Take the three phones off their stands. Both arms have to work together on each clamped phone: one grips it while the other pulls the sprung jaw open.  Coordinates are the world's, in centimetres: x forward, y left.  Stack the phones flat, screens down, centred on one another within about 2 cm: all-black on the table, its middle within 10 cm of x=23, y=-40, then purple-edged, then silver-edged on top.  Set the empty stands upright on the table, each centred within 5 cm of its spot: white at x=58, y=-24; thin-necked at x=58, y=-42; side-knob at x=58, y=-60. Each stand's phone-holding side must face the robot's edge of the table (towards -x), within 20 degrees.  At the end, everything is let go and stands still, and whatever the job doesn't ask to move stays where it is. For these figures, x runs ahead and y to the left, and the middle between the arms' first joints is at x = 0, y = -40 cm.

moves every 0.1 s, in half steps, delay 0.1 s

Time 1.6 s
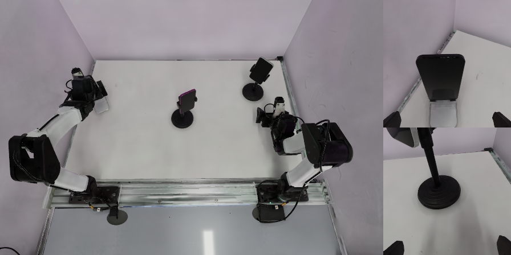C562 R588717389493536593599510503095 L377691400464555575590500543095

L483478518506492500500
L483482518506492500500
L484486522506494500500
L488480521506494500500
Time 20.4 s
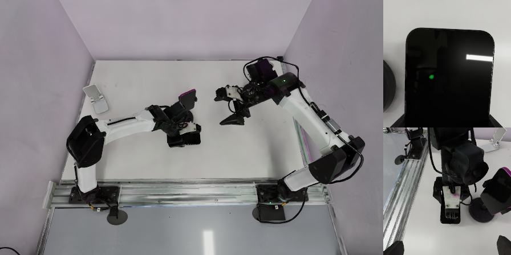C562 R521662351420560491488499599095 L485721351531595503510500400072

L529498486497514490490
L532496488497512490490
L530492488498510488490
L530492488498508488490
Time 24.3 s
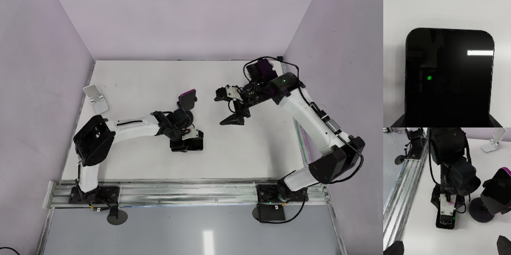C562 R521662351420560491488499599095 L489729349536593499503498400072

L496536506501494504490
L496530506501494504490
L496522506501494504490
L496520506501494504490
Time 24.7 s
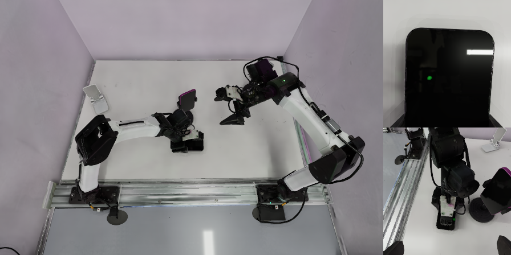C562 R521662351420560491488499599095 L489732349537593500503498400072

R499498503500504500500 L493520504500494506515
R495496504499508498500 L493518504500494506515
R489490510499518496500 L493518504500494506514
R482484516500528494500 L492518502500494506500
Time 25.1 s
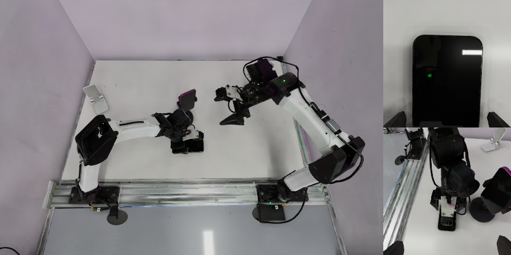C562 R520662350421561492491501600095 L490732349537593500503499400086

R476478525502542493500 L490510503500494506500
R473472532502554493500 L490500503500494506500
R470472537503562495500 L490478501498494507500
R472474543501566497500 L490454501498494507500
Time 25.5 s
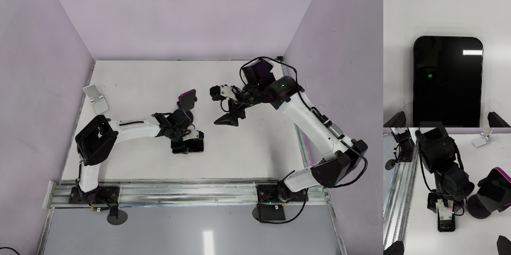C562 R516659351423564504506501600095 L490732349537593500503498400086

R473480547501570497500 L488424502501492504500
R474482550502572499500 L486400502504490499500
R483484545503558501500 L484412503504490499500
R487482544506556504500 L471412507505486490500
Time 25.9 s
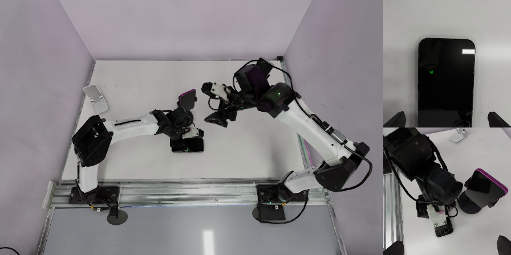C562 R511658353430567524534502594095 L489720349539592501504500400086

R490482545506556506500 L458418512505482484500
R488482540506550506500 L451432510503480482500
R482482535507552508500 L442432515504476473500
R481484540509558508500 L444432522506474467500
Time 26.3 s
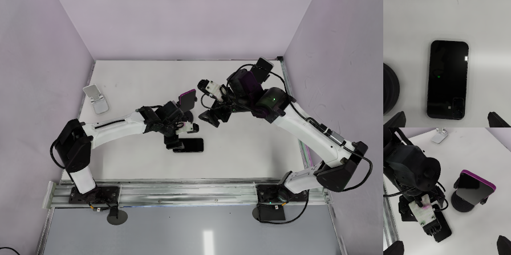C562 R509658354435567535548502587095 L484710349546588506509502400086

R485484539509550508500 L455454517504478473500
R482490542509556510500 L456448521505478469500
R480494549509560510500 L457442523507478462500
R483494545509552510500 L463462514503482472500
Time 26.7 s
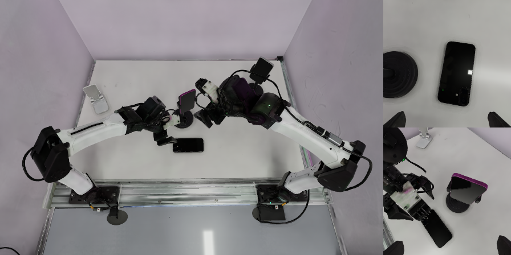C562 R506658355442566548565502576095 L476702351558580514518503402086

R478500547509552510500 L456450519506478467500
R478496556513556513500 L457442523508478461500
R483490550513546513500 L463464514505482469500
R472496556513538513500 L455454517506480467500
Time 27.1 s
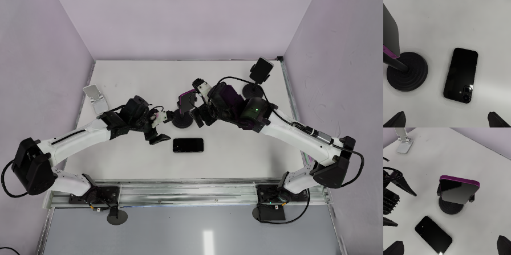C562 R503663358453567558578501563095 L467696353568570523528504404086

R471496566513534515500 L456446519508480461500
R472494568515528514500 L442446515509476457500
R474492561514522512500 L436438517510474455500
R483478550514516512500 L459446516509482463500
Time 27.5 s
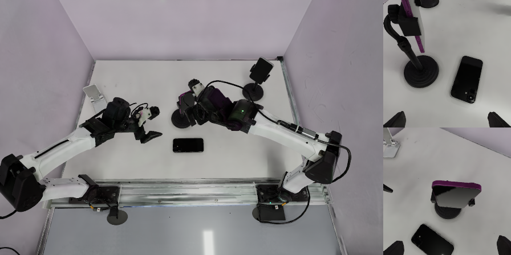C562 R499668362458566562583501556095 L458687355577553535539504408086

R488468540514514512500 L467454515508486466500
R492466534512512511500 L471468514503488472500
R494470533511512509500 L466476511502486474500
R496470533511512509500 L471476509501488479500
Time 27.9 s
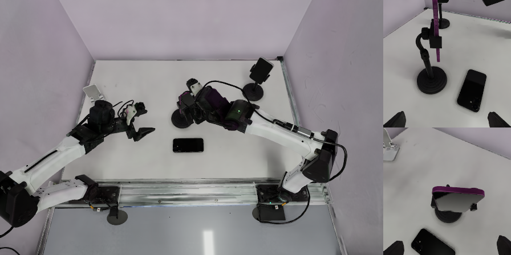C562 R498668363457565563583501556095 L453682356581542541544502410086

R495470531511512509500 L479476507502490480500
R495470531511512509500 L482484508501490483500
R496470533511512509500 L482492508498490486500
R495470531511512509500 L482494508498490486500
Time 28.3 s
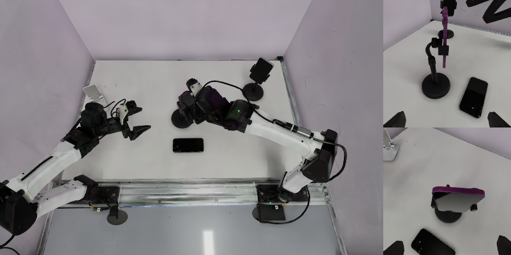C562 R498668363457565563583501555095 L450678356583533545547501412086

R495470531511512509500 L482492508498492488500
R495470531511512509500 L482494508498492488500
R495470531511512509500 L482494508498492488500
R495470531511512509500 L487498506497492490500
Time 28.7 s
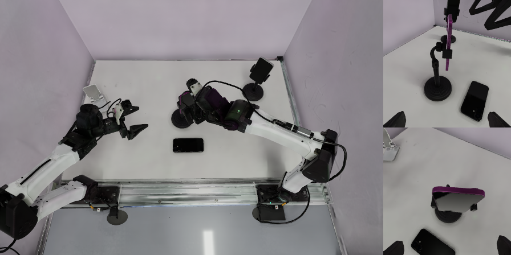C562 R498667364458564564584501555095 L448676356583529547549500413086

R497472528509510510500 L492502507496494495500
R499480521506508506500 L494504508497494497500
R502490512503504503500 L494508508495494497500
R499496504 L494508508495494497500
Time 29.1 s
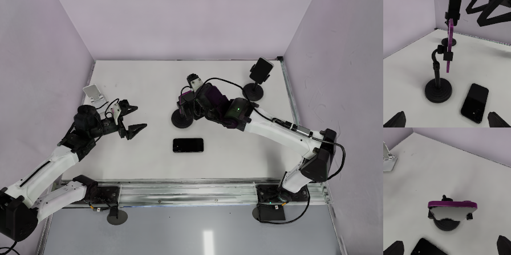C562 R498664367458561567586502551095 L448675356584528547549500413086

L494508508495494497500
L494510508495494497500
L494510508495494497500
L496508508496494499500
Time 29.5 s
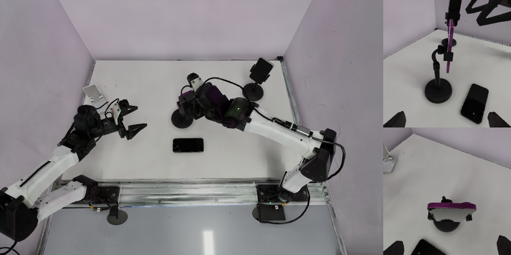C562 R498664367458561568586502551095 L448675356584527547549500413086

L496506508496496499500
L496506508496496499500
L494506508496494499500
L496506508496496499500
L496506508
L496506508
L496506508
L496506508
L496506508
L497506505
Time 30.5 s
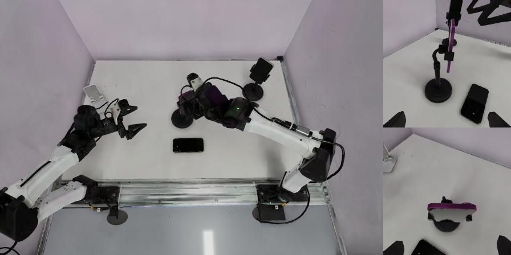C562 R498664367458561568586502551095 L447676356583528548550498414086

L499506504
L499504503
L499504503
L499504503
L499504503
L501504502
R498504507 L501504502
R494510513
R483526531501502502500
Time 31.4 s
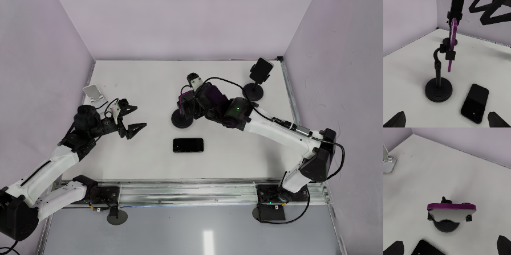C562 R498664368458561568586502551095 L447676357583528548551498414086

R474540542
R467546549501502504500
R467544549
R469532535
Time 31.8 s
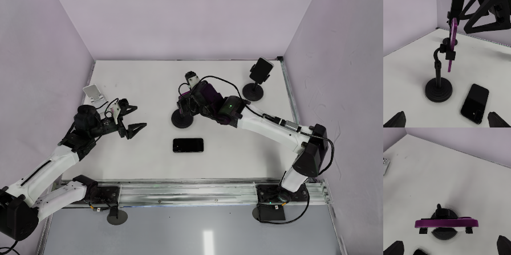C562 R495671375461561569588502547095 L447676357583528548551497414086

R473522526501494504500
R476510516501494504500
R477504512501492504500
R482502508501492502500
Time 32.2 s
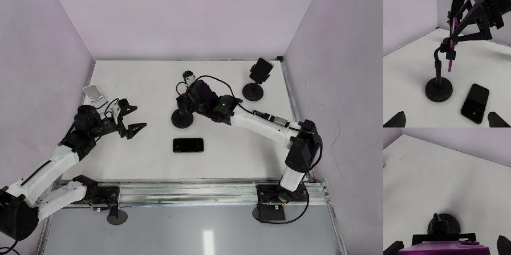C562 R492675380461560570589504546095 L447676357583528548551498414086

R485504505500492500500
R487504500500492500460
R491502497500492500460
R490502495499492498460
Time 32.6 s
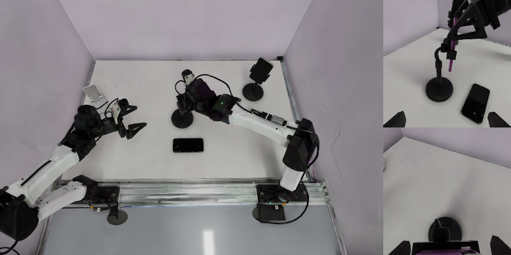C562 R491675381460559570588504547072 L447676357583528549551498414086

R494502496499494498460
R494504496499494498460
R494504496499494498460
R490474501506496506490
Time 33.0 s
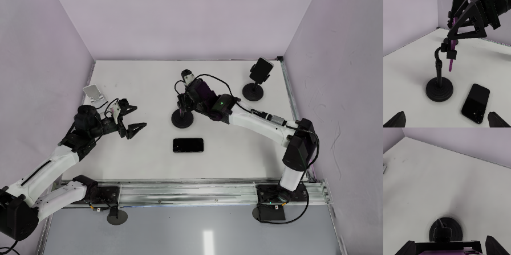C562 R491675381460559570588504547072 L447676357583528549551498414086

R485446507511496515490
R482418510518498523490
R479394513523498530490
R478380516526500534490
R478368516528500535490
R480368517528500535490
R484370516528502533490
R494374515525508530490
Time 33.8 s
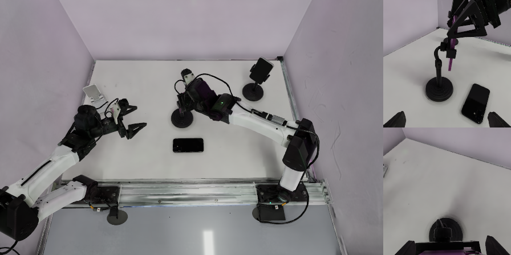C562 R491674381459558570588504547072 L447676357583528549551498414086

R503376516524516528490
R518378517524526528490
R529386518521534527490
R544394517519542525490
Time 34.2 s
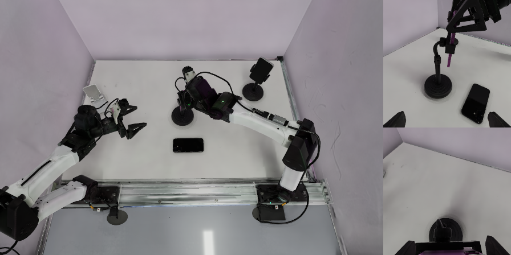C562 R494671383466557574592504539072 L447676357583528549551498414086

R553396514517548526490
R559394512519552525490
R562394509519554525490
R566392508520556523490
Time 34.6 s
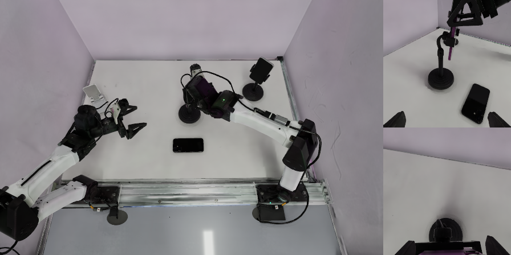C562 R502669384482558579598504520072 L447676357583528549551498414086

R570392507520556521490
R574400507521556518490
R580414505520556515490
R575444503519552513490
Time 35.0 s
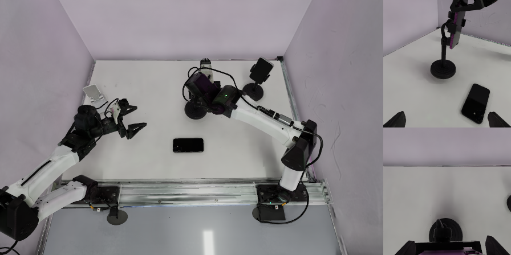C562 R510663384497557582600506499072 L447676357583528549551498414086

R571468504518548509490
R552482506520538508490
R536488507520528508490
R525490506520520508490
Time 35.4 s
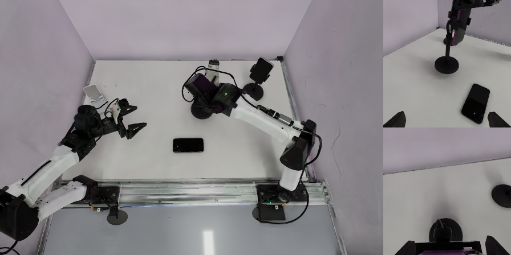C562 R515665384507558581599507487072 L447676357583528549551498414086

R520488508521516506490
R515486506518512505490
R510486505516510505490
R509494503511508503490
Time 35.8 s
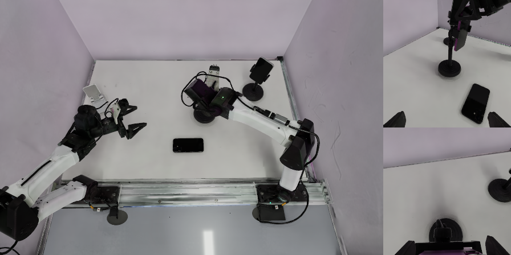C562 R516672383509560580599504486072 L447676357583528549551498414086

R508506499506504500490
R508514498503502497490
R504522494499500496490
R504514494501500497524 L505498503500498500500
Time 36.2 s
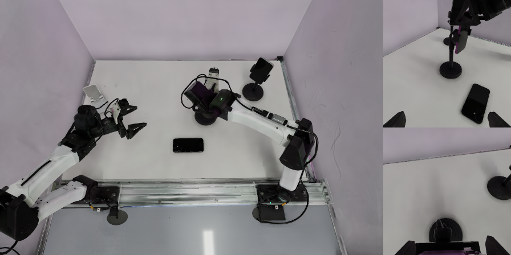C562 R516674383510560579599502486072 L447676357583528549551498414086

R504514494501500497524 L513496506498496501500
R506512494501500497524 L530488513497488503500
R510514491498500494500 L550478517497484505500
R513506475497500490500 L570458528497474505500
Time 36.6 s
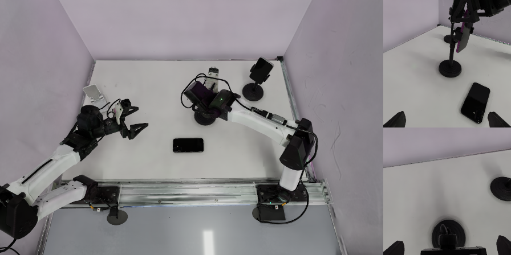C562 R515674384509559580599505486095 L452678357581532549553496415086

R512494458495500491500 L580442539497464505500
R510472436495500491500 L585440542497456505510
R510450415496498493500 L585446542496448506510
R521426430499488498460 L583454536496442508507
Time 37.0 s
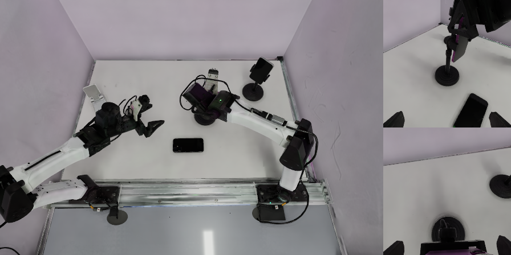C562 R513672379508560579599505486095 L467673359575536555560497420094

R539416453499478503460 L585454533498438507500
R558420504503462510471 L587456528499434504500
R562436541504446513500 L586458524501432504500
R556472568508434512500 L588464518505428503500
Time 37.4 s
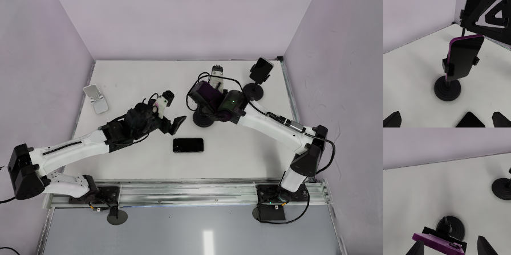C562 R523659380494558581599514498053 L489669360557541571578499438095

R532492578514422512500 L585468510509428501500
R507506567521412514500 L578476506513428500500
R498508558528408516500 L567482505515430501500
R496502539536406520500 L551490513517436501500
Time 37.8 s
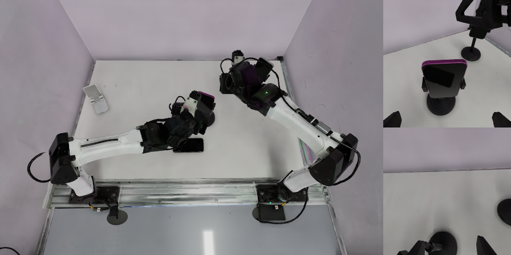C562 R534662394468553579595521525053 L508669359536538585592501460095

R498496526544406524500 L539494517519442500500
R498500501548406524500 L518498530517452501500
R499506484552408525500 L505496542515462501500
R497516459554408524500 L493492542513474502500
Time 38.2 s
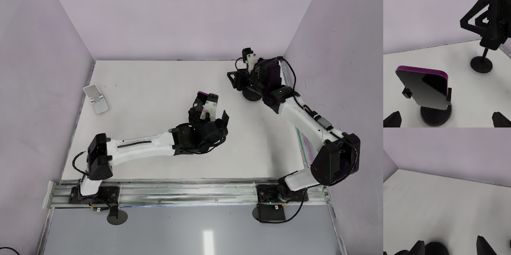C562 R541668401439536571579525555053 L516673363520533592597503478095

R495524441556410522500 L485484539511482501500
R495542422557410519500 L482478527508488499500
R497558406554412518500 L483470520508490498500
R497564387555414514500 L489472510508492499500
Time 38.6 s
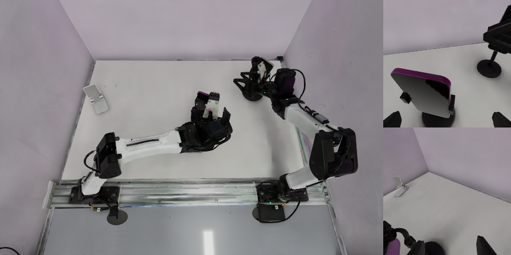C562 R545675397419518555558520579053 L515674366517532593598503481095

R497560375556416511500 L492472507506494500500
R478544381553426508500 L491474505506494500500
R462536390548434505500 L491474505506494500500
R449522416535450503500 L493474504506494500500
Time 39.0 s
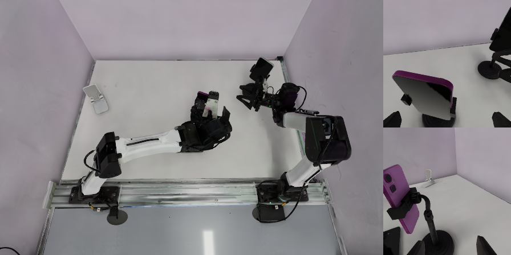C562 R545684386405504531531505595053 L515674366516532593598503482095

R443516436523464501500 L491474505506494500500
R457512451513476500500 L491474505506494500500
R473514463506484498500 L491474505506494500500
R489518472499490498500 L493474504506494500500
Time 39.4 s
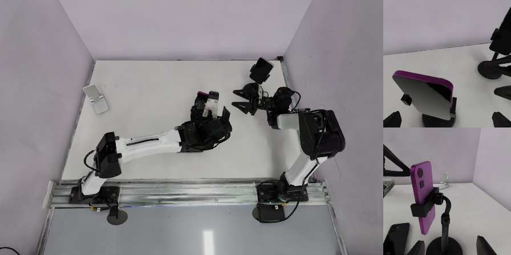C562 R539683381402499519519494598053 L515674366516532593598503482095

R494522475497492499500 L492474502506494500500
R494522475495492497500 L492476502506494500500
R494522475495492497500 L492482502505496503500
R494524475491492499500 L493482504505496503500
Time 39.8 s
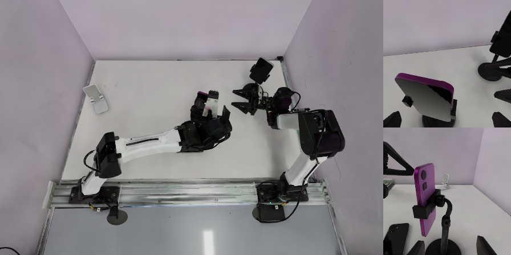C562 R539682381402499519519492598053 L515673367516531594598502483095

R494524475491492499500 L493484504505496503500
R494524475491492499500 L492482502504496501500
R494526475491492497500 L494484502504496501500
R492528475489492497500 L494482502504496501500
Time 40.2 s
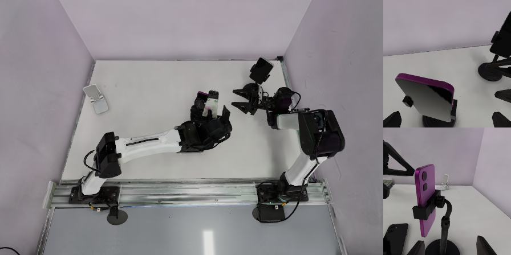C562 R539682381402498519519490598053 L515672367516531594598502483095

R492528475489492497500 L494482502504496501500
R494528475489492497500 L492484502504496501500
R494528477489492497500 L493482504504496501500
R492530475489492497500 L493484504505496503500
R492528475489492497500 L492484502505496503500
R494528475489492497500 L494484502505496503500
R494528477489492497500 L494484502
R492530475489492497500 L492484502
R492528475489492497500 L493484504
R494528477489492497500 L494484502
R492530475489492497500 L494484502
R492530475489492497500 L494484502
R494528477489492497500 L493484504
R494528475489492497500 L493484504
R492528475489492497500 L494486502
R492530475489492497500 L496486501
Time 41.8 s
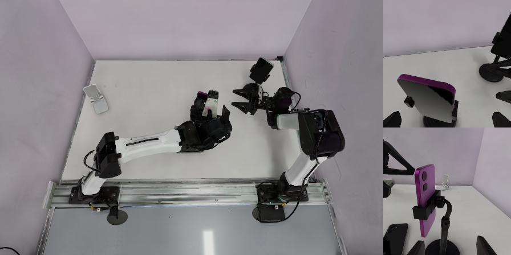C562 R539682381402498519519490598053 L514672367515531594599503483095

R492528475489492497500 L496486501
R494528475489492497500 L494486502503500501500
R494528475489492497500 L492486502503502501500
R492528475489492497500 L485486499503508501500
R492528475489492497500 L478486497501514502500
R494528477489492497500 L465484497500524500500
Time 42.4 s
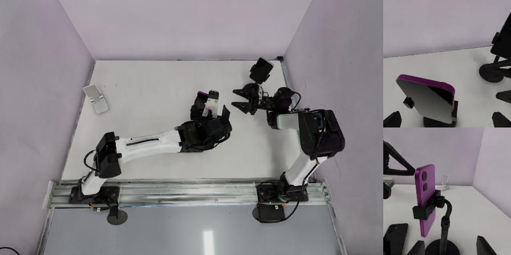C562 R539682381402498519519490598053 L513676367516532594598507481095

R494528475489492497500 L461462502502532493500
R488530470489496497500 L464452512504536488500
R482532464487498498500 L478450522508538485500
R466536448487508498500 L505462534508532485500
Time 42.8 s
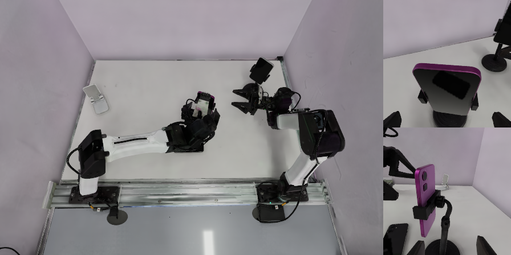C562 R538684379402499520520492598053 L505675370527532591595506469095

R455534435489518497500 L524478541507524489500
R445526430492526496500 L533484537504518492500
R445514434497532497500 L533496531503514495500
R444512464501530497500 L533500525501512497500
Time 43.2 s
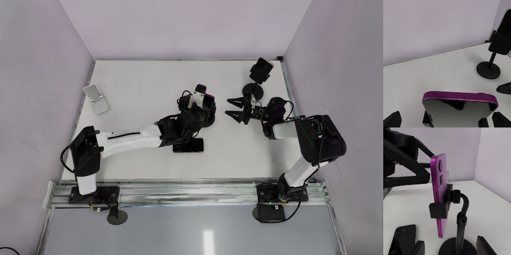C562 R530686370404501527527497596053 L507674376533529590593504464095

R447518486499524496500 L526498521501508497500
R456518508499518496500 L521490514501508497500
R463520514499512496500 L518484511503506495500
R467518515499508496500 L516482505503506495460
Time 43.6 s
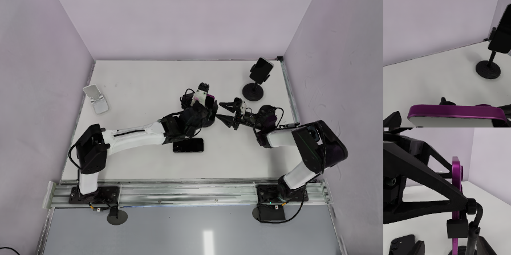C562 R522688370407502536536498593053 L509676378534530589593504463088

R468510512 L514484504503506495460
R476504504 L513486502501506497460
R480504498 L509488503501504497460
R487506494501496496460 L509488503501504497460
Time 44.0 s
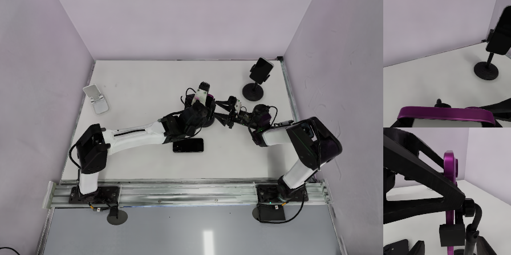C562 R519688372408501539539498592046 L509676378535529589592504462072

R491508490501496496460 L509488503501504497460
R492510490501496496462 L509488503
R491510486501494496478 L508488504
R491510486501492496478 L508488504
